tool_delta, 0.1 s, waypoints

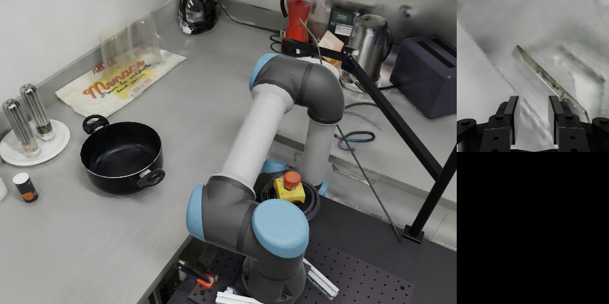R 349 1202 918, 91 35 21, -41 80 44, 24. Camera 981, 0 71 71, 100 0 0

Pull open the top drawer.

R469399509532508463501
